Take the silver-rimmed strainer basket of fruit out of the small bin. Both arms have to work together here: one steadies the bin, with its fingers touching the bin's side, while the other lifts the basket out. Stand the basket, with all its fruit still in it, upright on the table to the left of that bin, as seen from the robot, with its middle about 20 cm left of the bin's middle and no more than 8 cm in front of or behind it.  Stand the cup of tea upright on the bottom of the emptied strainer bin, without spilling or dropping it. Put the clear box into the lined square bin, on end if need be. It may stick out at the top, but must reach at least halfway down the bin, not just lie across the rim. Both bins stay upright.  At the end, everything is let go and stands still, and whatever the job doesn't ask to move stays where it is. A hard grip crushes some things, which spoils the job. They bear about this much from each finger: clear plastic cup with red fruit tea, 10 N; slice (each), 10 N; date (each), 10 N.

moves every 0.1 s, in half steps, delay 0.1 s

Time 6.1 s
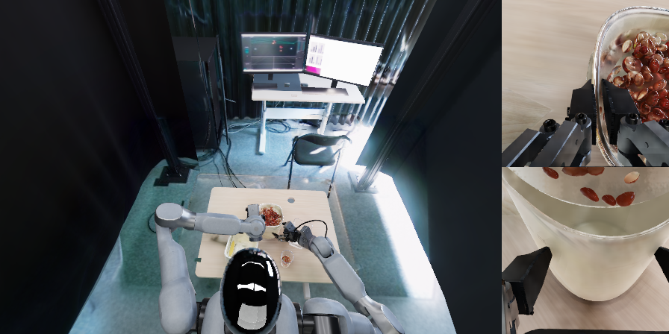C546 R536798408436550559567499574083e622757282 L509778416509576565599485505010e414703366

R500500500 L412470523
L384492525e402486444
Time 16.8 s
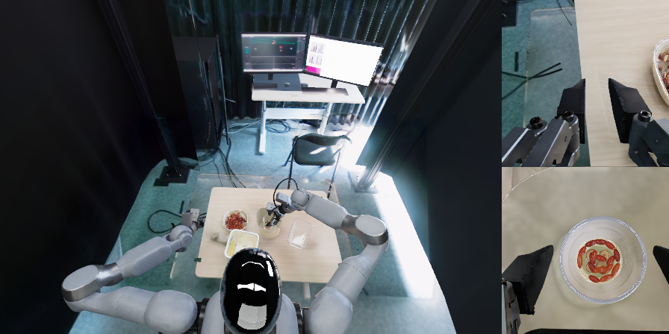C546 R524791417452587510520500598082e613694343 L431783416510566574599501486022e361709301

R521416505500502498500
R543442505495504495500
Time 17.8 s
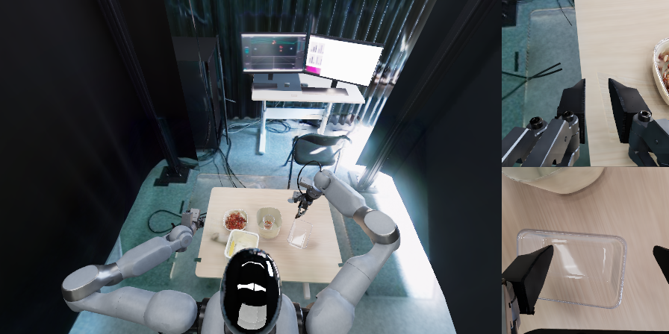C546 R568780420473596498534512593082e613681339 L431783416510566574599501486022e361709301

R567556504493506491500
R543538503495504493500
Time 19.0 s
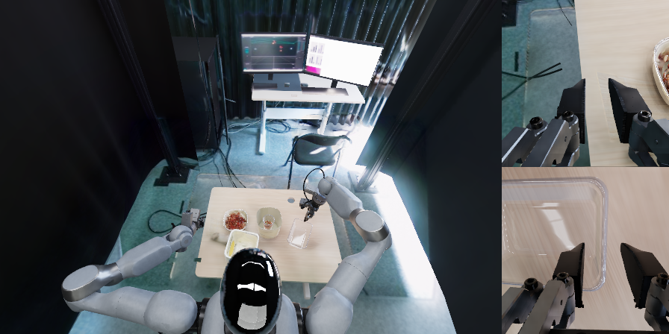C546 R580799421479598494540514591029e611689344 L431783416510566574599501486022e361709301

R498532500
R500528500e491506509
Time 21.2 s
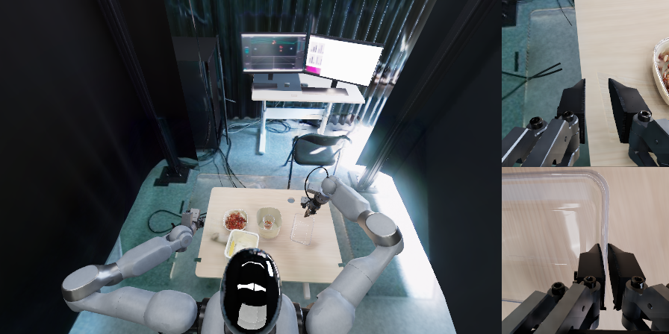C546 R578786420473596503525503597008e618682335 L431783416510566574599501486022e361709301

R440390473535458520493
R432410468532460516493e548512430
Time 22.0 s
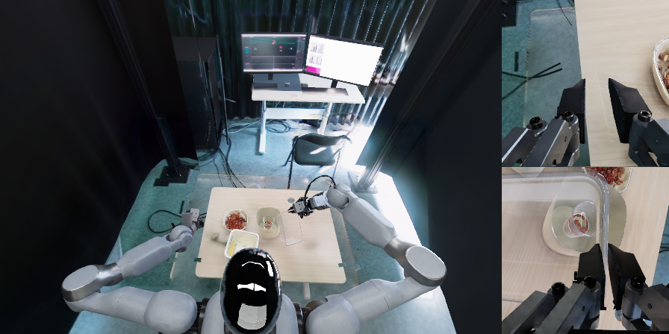C546 R545751405440576524472452583008e634685309 L431783416510566574599501486022e361709301

R394442445539454519493e513536488
R394448445539454521493
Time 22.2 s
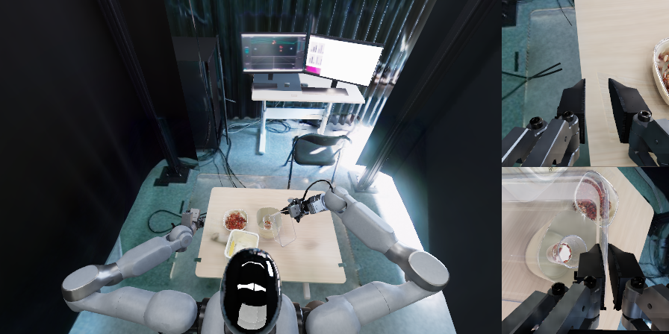C546 R534744400431569524463439570008e635687307 L431783416510566574599501486022e361709301

R394462441532460516493
R390472439528466513493
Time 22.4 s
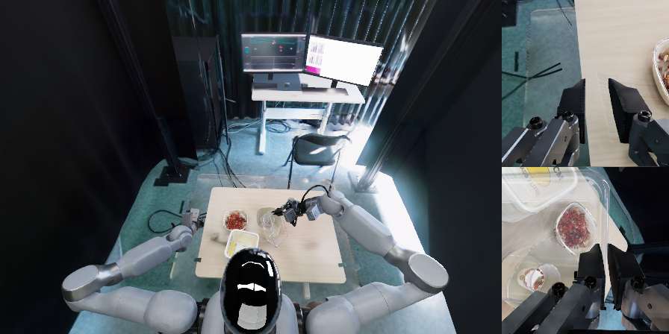C546 R524739395423560521458427554008e635689307 L431783416510566574599501486022e361709301

R381484436528464513493
R379494432528464515493e486530548
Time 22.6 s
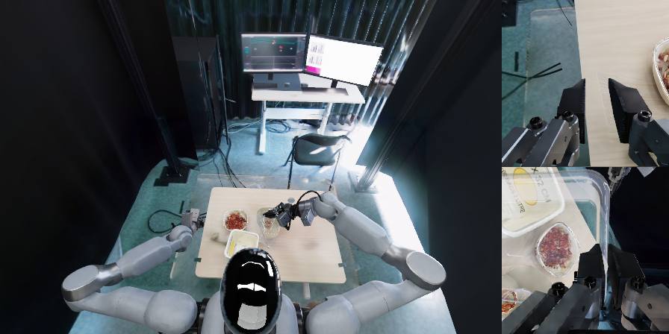C546 R512736390418554518456420540008e634690310 L431783416510566574599501486022e361709301

R385502434526466513493e481538555
R389500437524466513493
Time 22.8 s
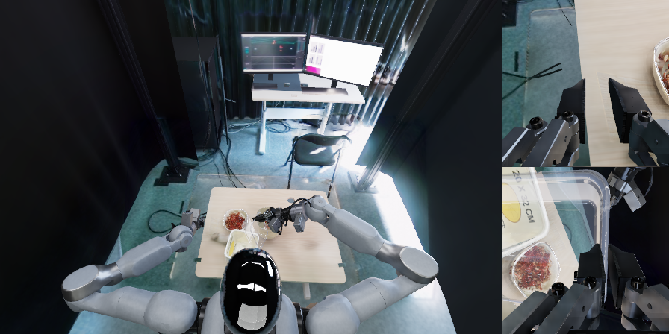C546 R500736384414549513455414525008e632692315 L431783416510566574599501486022e361709301

R420500456517476510493
R450502470509486507493
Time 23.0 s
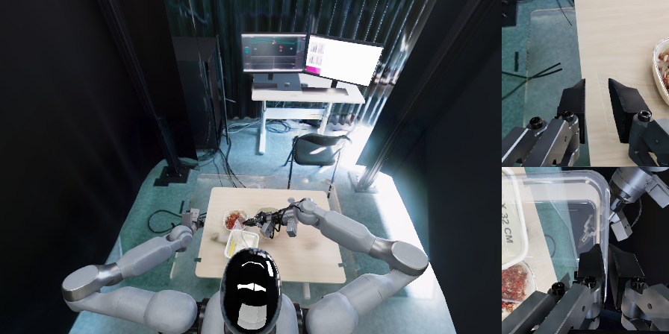C546 R490736378411544507457411513008e630694321 L431783416510566574599501486022e361709301

R478500487504494503493
R493500493
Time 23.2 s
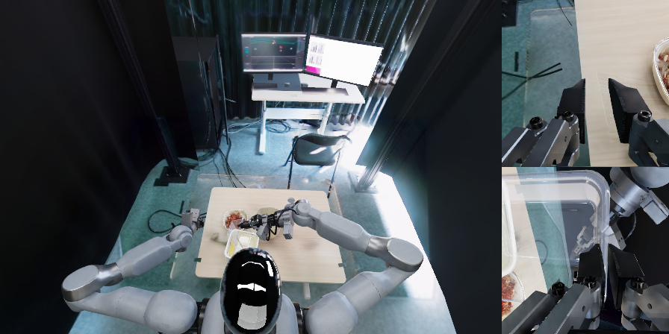C546 R486736376409542505458410509008e629695323 L431783416510566574599501486022e361709301

hold
hold
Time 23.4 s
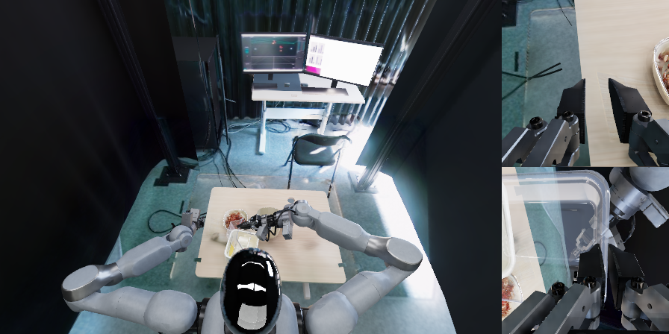C546 R485736375409542505459409509008e628695324 L431783416510566574599501486022e361709301

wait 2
R500516500
R500532500
R500564500
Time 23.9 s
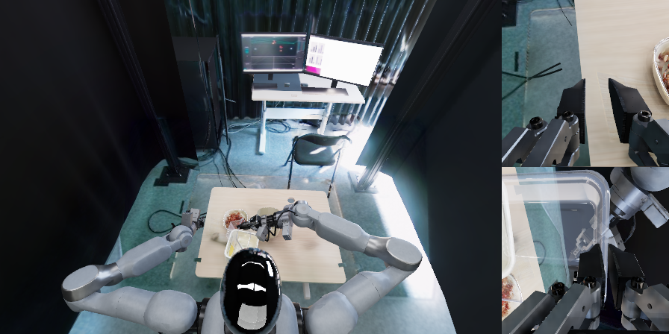C546 R485738375409542505459409508008e628696324 L431783416510566574599501486022e361709301

R500588500
R502602498
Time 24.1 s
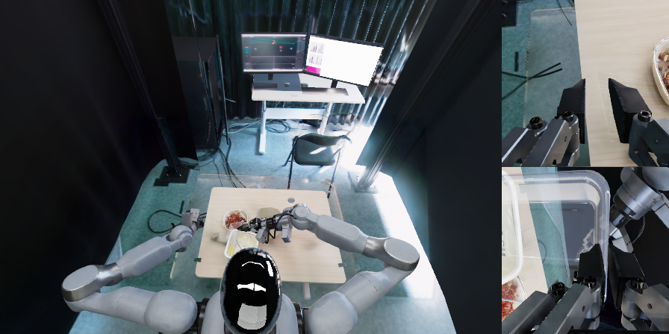C546 R485744376409541505459409507008e628698325 L431783416510566574599501486022e361709301

R502604498e495558509
R500602498e493562509
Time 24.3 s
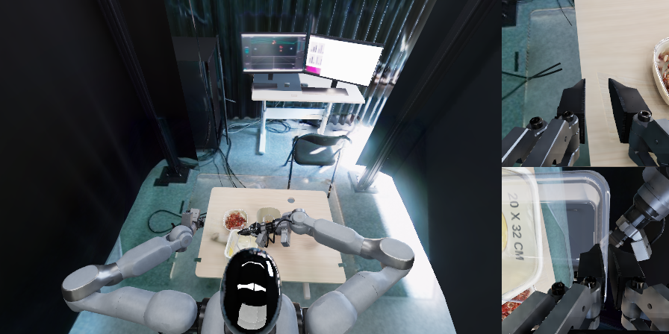C546 R485755375409542505459409507008e628703326 L431783416510566574599501486022e361709301

R498594500
R500566502
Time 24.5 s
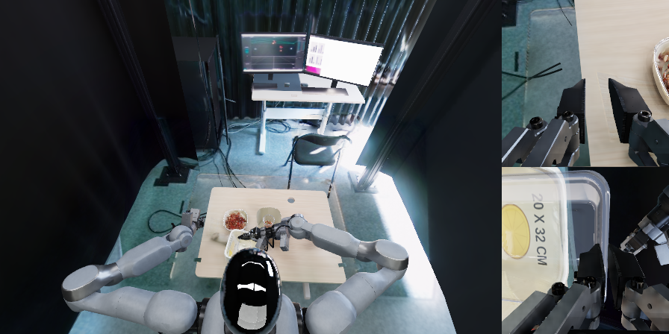C546 R485765375409542505459409508008e627709326 L431783416510566574599501486022e361709301

R502548500
R500530502
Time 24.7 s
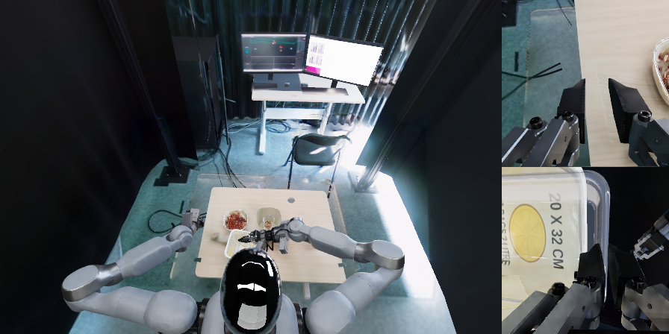C546 R485771375409542505459409508008e626712327 L431783416510566574599501486022e361709301

R500524500
R500520500
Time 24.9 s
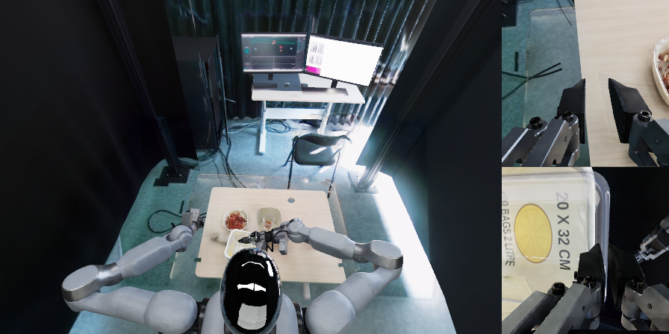C546 R485774375409542505459409508008e626713328 L431783416510566574599501486022e361709301

R500520500
R500514500
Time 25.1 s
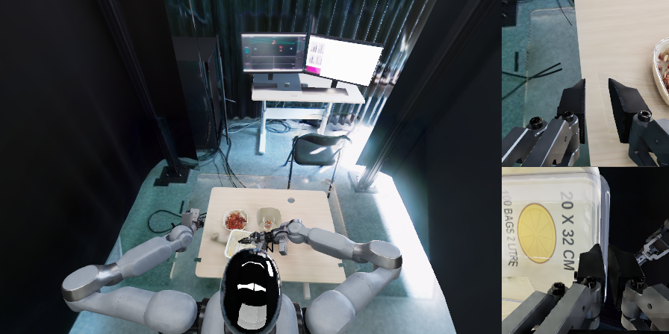C546 R485775375409542505459409508008e626713328 L431783416510566574599501486022e361709301

R500506500
hold
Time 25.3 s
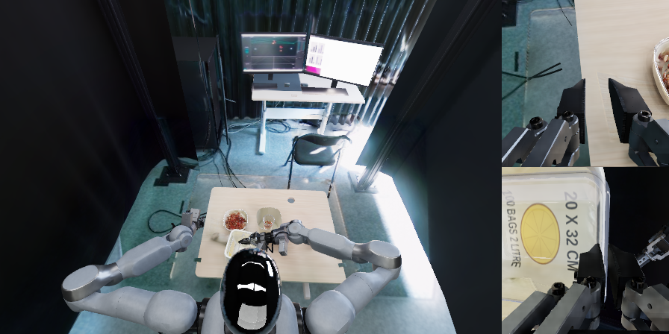C546 R485776375409542505459409508008e626714328 L431783416510566574599501486022e361709301

hold
R500502500500500500514
R500502500500500500513
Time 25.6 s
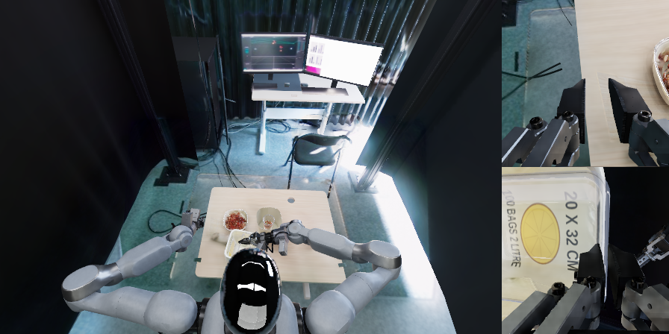C546 R485776375409542505459409508008e626714328 L431783416510566574599501486022e361709301

R500502500500500500511
hold
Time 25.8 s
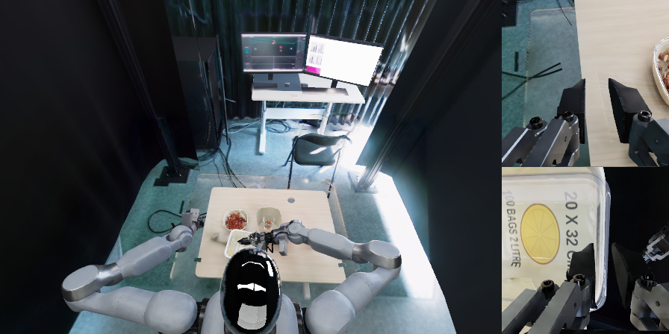C546 R485776375409542505459409508018e626714328 L431783416510566574599501486022e361709301

hold
hold
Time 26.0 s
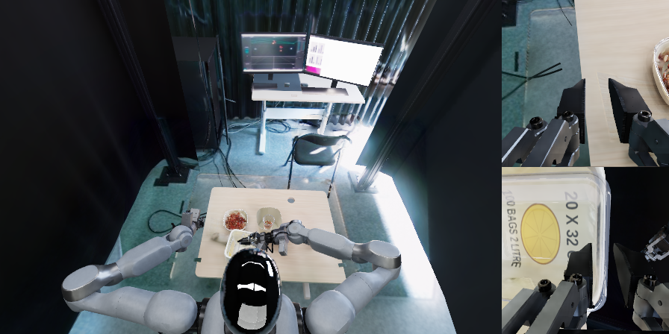C546 R485776375409542505459409508020e626714328 L431783416510566574599501486022e361709301

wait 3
R512494499
R524488499
R544476499
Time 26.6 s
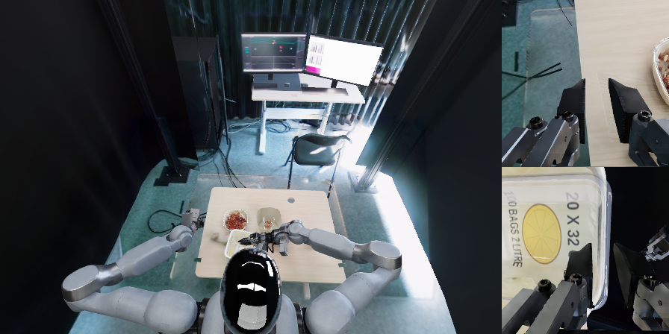C546 R487776375409542505459409509020e626713327 L431783416510566574599501486022e361709301

R556468497
R563448500
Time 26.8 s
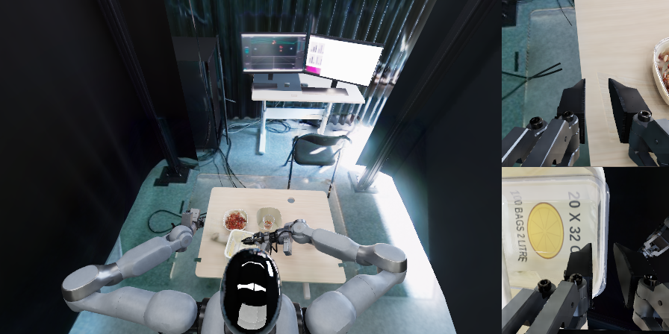C546 R492774375409542504459409509020e629712323 L431783416510566574599501486022e361709301

R563430500
R563418500
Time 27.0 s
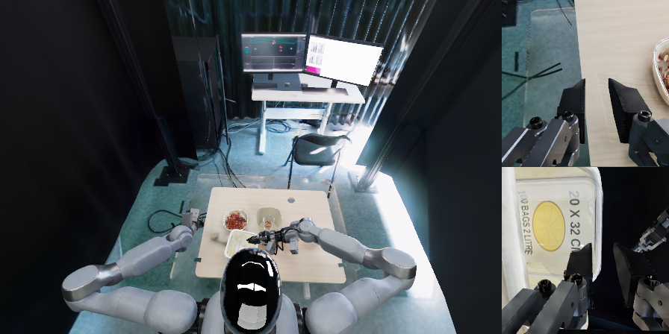C546 R498769374409542504459409509020e632709317 L431783416510566574599501486022e361709301

R564420498
R546440500
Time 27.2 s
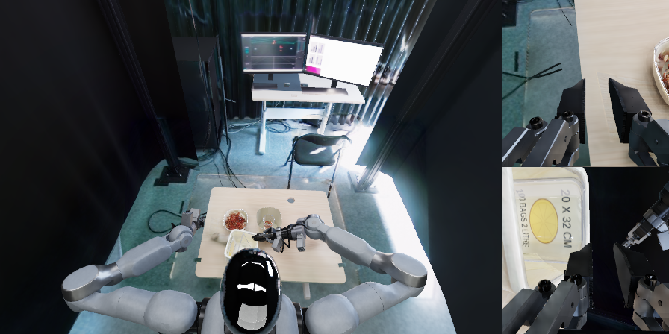C546 R505761374409542504459409509020e635706311 L431783416510566574599501486022e361709301

R529460502
R512482499
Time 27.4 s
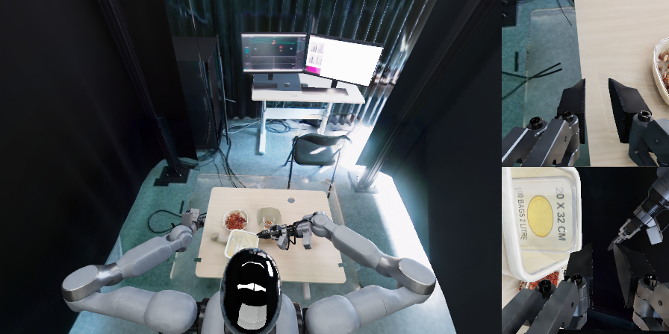C546 R509756374409542505459409509020e637704307 L431783416510566574599501486022e361709301

R504492500
R500496498
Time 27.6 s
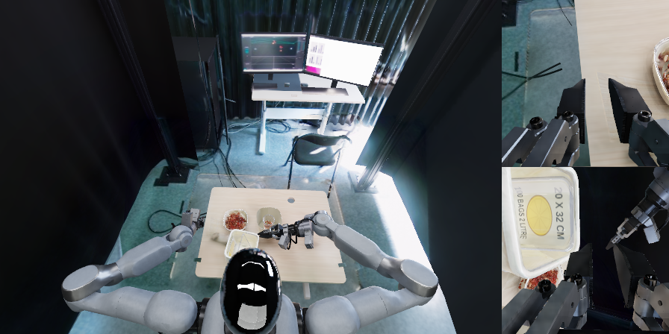C546 R510754374409542505459409509020e637704306 L431783416510566574599501486022e361709301

R500496498
hold
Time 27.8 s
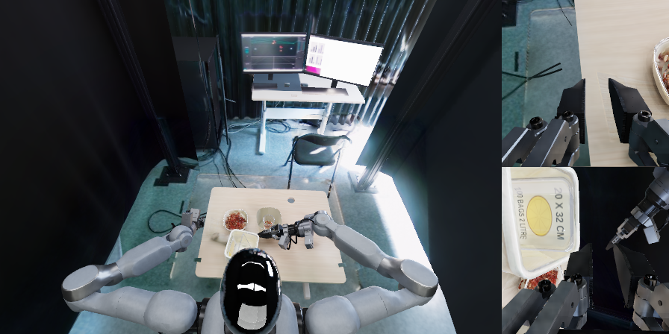C546 R510754374409542505459409509020e637704306 L431783416510566574599501486022e361709301

hold
hold
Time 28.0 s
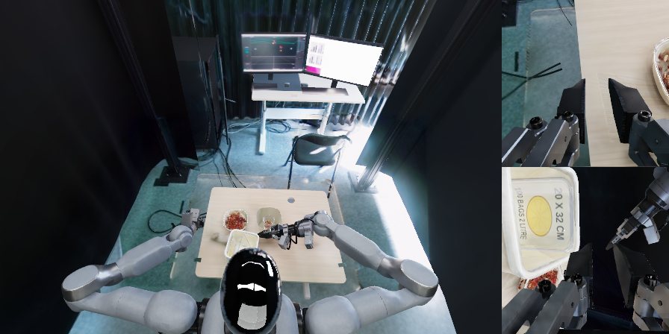C546 R510754374409542505459409509020e637704306 L431783416510566574599501486022e361709301

hold
hold
